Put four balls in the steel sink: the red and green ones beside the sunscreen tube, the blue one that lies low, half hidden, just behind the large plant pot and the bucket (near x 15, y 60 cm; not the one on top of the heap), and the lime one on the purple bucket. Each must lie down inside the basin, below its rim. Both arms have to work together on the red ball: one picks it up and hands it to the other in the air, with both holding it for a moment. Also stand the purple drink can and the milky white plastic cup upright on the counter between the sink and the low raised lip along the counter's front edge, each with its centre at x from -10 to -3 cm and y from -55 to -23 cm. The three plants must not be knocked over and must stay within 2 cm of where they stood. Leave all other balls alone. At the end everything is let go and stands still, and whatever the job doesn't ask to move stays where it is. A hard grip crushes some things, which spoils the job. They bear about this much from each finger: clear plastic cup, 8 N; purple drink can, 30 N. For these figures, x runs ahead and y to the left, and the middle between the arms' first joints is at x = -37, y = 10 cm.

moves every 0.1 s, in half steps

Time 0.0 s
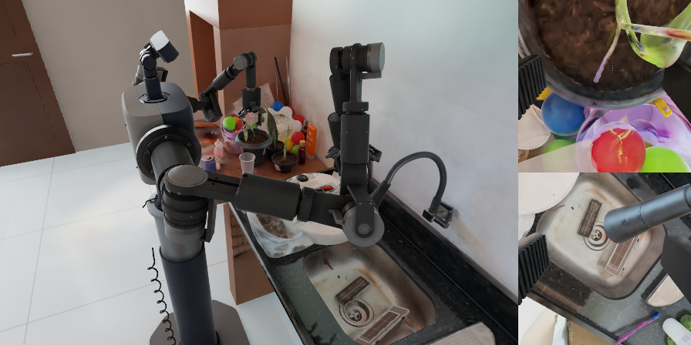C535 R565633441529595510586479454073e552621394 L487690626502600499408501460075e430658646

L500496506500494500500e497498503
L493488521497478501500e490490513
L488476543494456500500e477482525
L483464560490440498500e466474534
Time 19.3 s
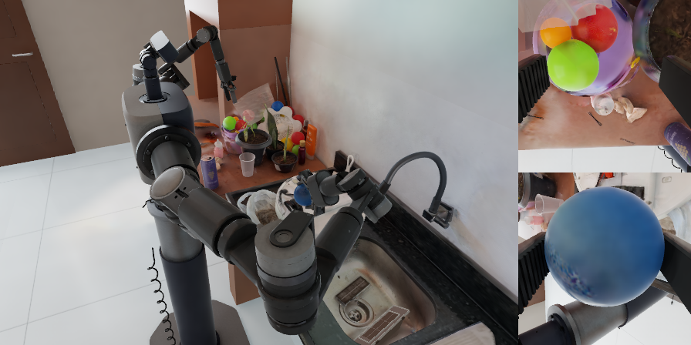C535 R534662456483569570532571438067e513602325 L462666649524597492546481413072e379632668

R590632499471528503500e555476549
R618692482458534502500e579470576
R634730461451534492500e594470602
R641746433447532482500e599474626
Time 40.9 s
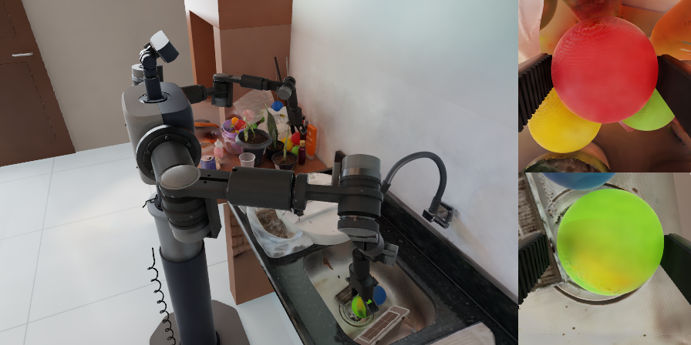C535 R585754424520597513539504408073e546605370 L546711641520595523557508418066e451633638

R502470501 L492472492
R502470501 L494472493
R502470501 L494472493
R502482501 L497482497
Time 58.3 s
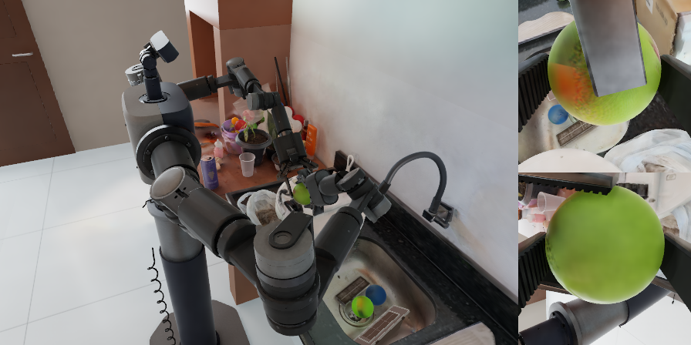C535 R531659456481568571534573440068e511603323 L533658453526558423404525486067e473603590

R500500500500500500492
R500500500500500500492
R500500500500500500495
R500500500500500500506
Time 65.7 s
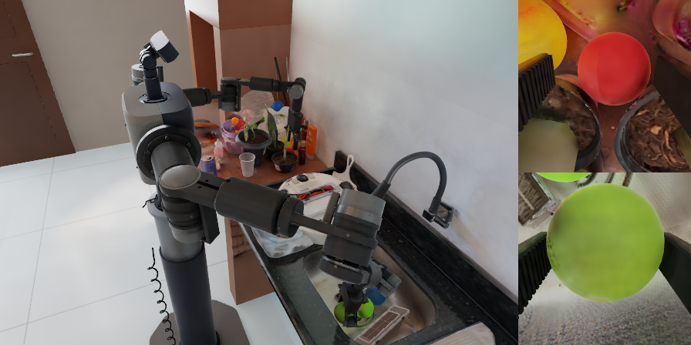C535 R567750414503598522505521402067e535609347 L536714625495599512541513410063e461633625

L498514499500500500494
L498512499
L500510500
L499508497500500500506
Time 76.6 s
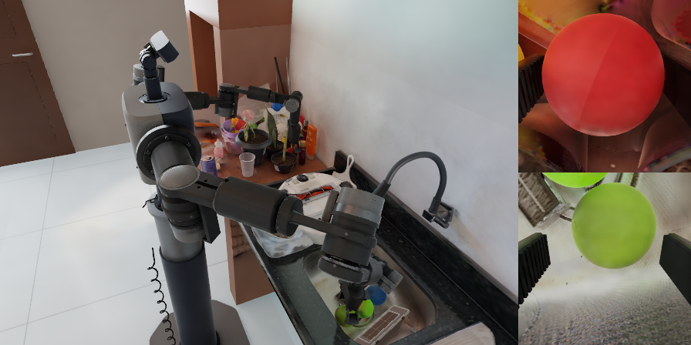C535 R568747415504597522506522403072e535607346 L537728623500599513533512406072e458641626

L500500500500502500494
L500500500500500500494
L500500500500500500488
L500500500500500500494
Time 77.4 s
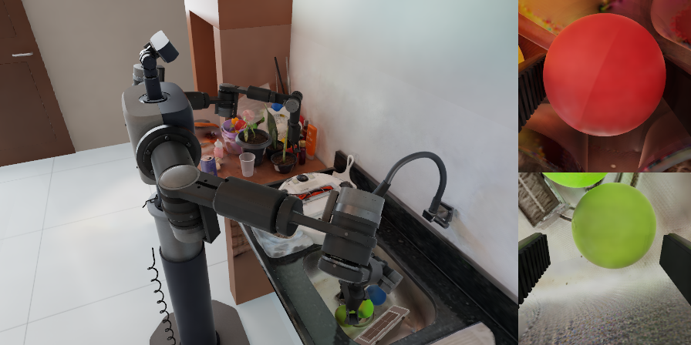C535 R568747415504597522506522403072e535607346 L537728623500599513532512406067e458641626

L500500500500500500504
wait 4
L501492498
L503482499
L503476499
L504472500
L503472499
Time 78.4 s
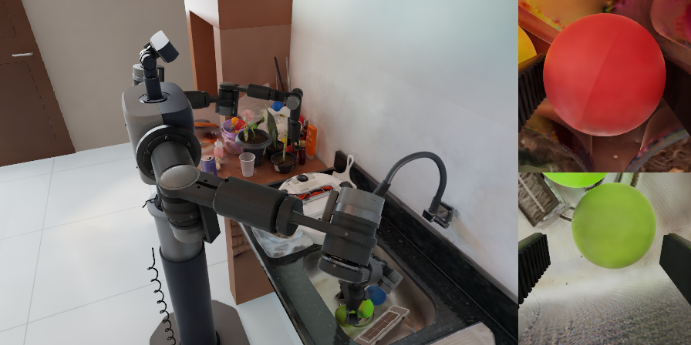C535 R568747415504597522506522403072e535607346 L537724624499599513532513406067e458639626

L503472499
L502472501
L501472503
L501472507
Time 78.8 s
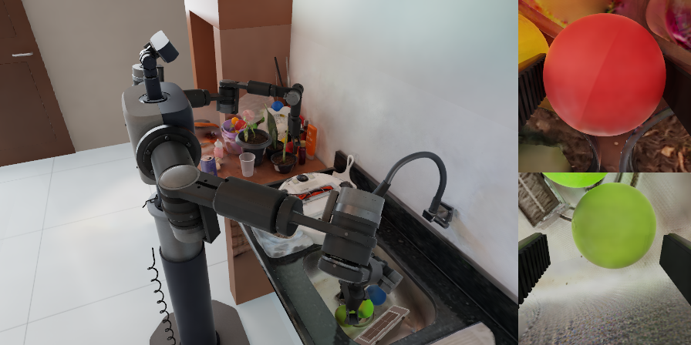C535 R568747415504597522506522403072e535607346 L537719624499599513532513406067e459636627

L501472509
L500482504
L502494501
hold
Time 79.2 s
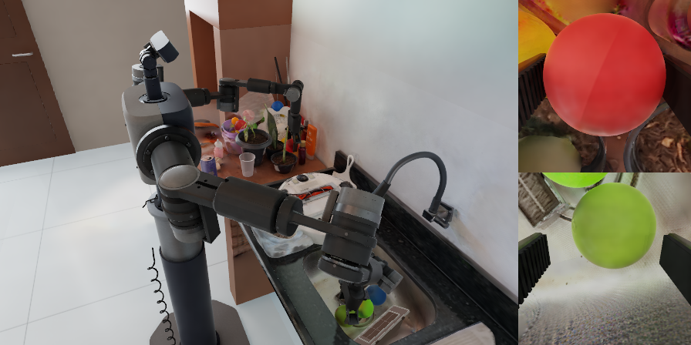C535 R568747415504597522506522403072e535607346 L537716625500599513533513406067e458633629

hold
L493456523491502496500e483478530
L480370563473504491500e450436579
L479344576469502485500e439426583
L492406549486498487500e463458547
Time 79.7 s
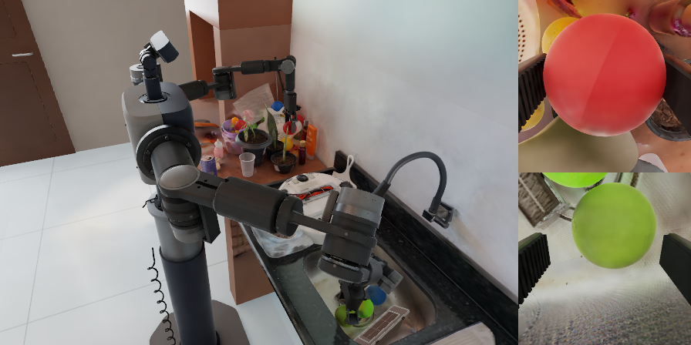C535 R568747415504597522506522403072e535607346 L534694634506600498531496405067e451625639

L497476516
hold
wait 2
R492468529507500503500e491494490
R465378603529496508500e467480460
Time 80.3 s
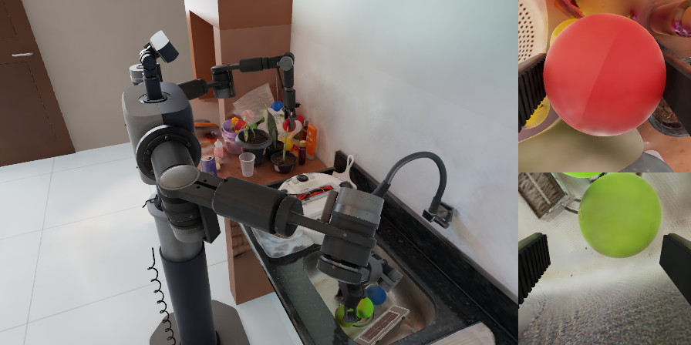C535 R565742419500596526506526404072e533606344 L534693635507600497530495405067e449624641

R433258674554486510500e435470427
R460322616540490504500e453482448
R441280610544480499500e442488443
R370190623559460499500e420494427
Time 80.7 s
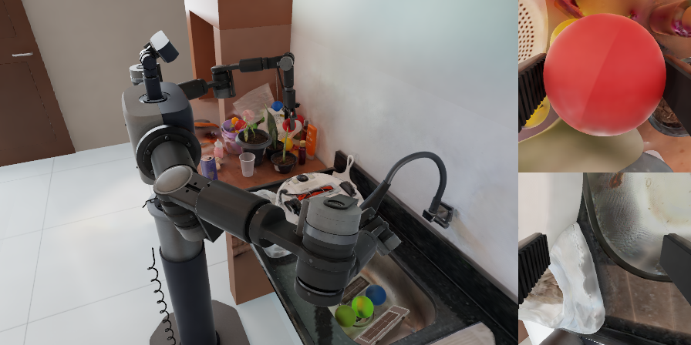C535 R551704444490585552513553416072e523603334 L534693635507600497530495405067e449624641

R421282573542474494500e443498450
R424334531531476489500e452504460
R415356523526474489500e459506468
R460420512514488493500e477504482
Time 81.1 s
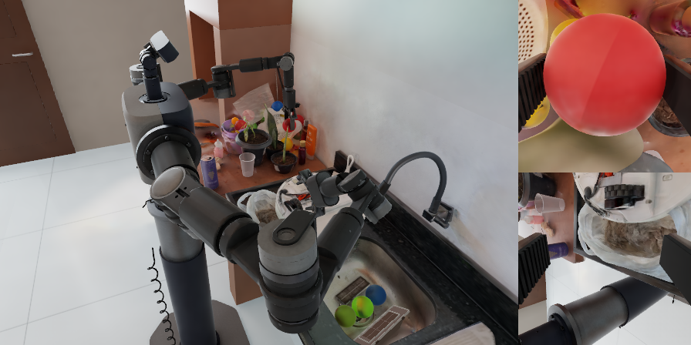C535 R531660456481568571534573440072e512603324 L534693635507600497530495405067e449624641

R494482500
hold
hold
hold
L508498490499504497500e504498495
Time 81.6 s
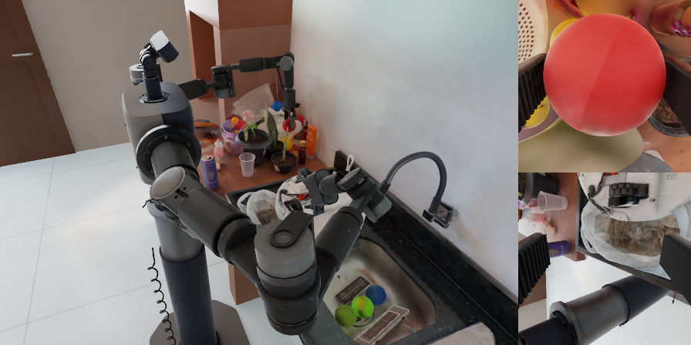C535 R531659456481568571534573440072e511603324 L534693635507600497530495405067e449624641

L532494459499516493500e512494488
L563488418498530484500e521490476
L588480372497542475500e528488469
L601472328498554469500e534484460
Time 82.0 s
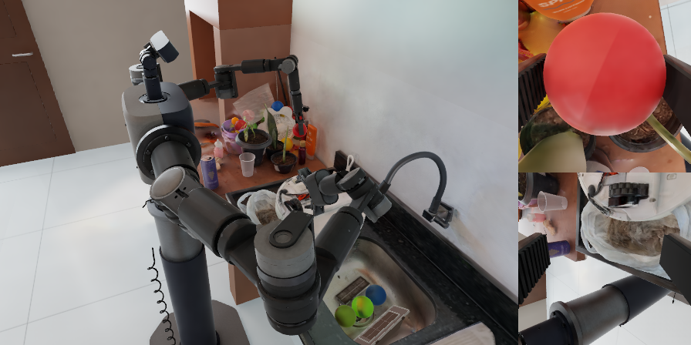C535 R531659456481568571534573440072e511603324 L546691619517598493510491401067e453622636

L602464285496566464500e538480451
L587458248496572459500e541478444
L561452220494576458500e542478437
L529448200494580458500e542476431
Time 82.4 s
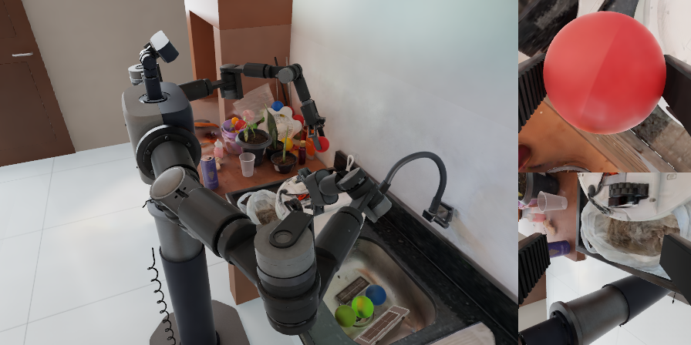C535 R531659456481568571534573440072e511603324 L566681560540587471450494414067e462618624

L495448192492578458500e539474428
L457452195490576461500e535474426
L425456215490572463500e531476426
L403460240488566467500e525478430
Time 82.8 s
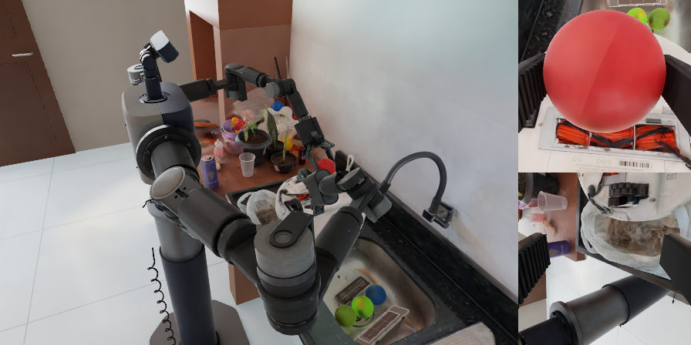C535 R531659456481568571534573440072e511603324 L560671505541573445415508447067e469613611

L390468276488558471500e520482437
L389474315489548476500e515484443
L399484358489538480500e510486454
L420490401492528488500e508490466
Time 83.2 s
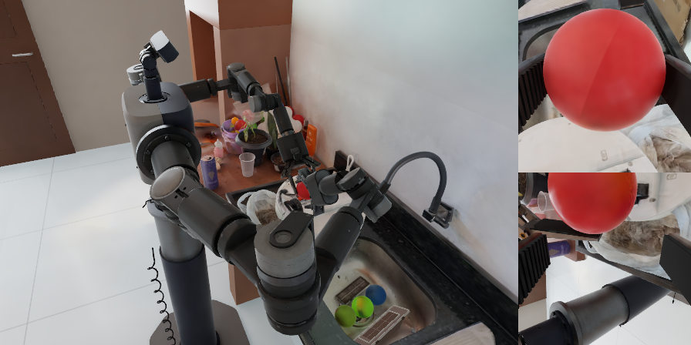C535 R531659456481568571534573440072e511603324 L536664463529559424404523481067e472610599

L452496445496516494500e505494478
L483498478499506497500e502498490
L495500496
hold
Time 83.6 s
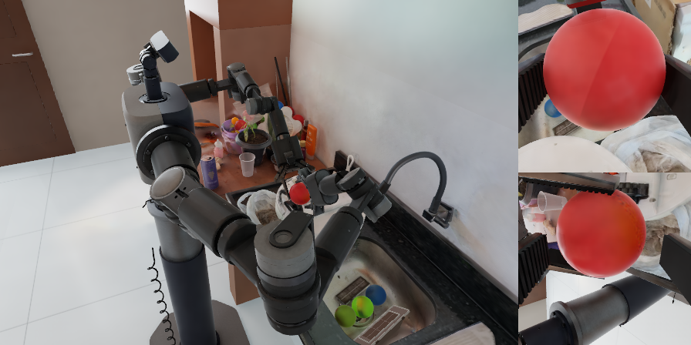C535 R531659456481568571534573440072e511603324 L532664458526557422404525486067e473609596

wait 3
L505490489e501486487
L509472463e502460460
L510468456e500454452
L504482476e501474472
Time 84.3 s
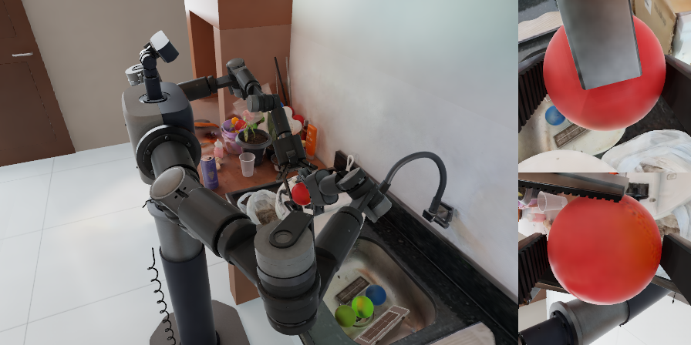C535 R531659456481568571534573440072e511603324 L532660452526558422404524486067e473603590

L500494494
hold
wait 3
R500500500500500500494
R500500500500500500494
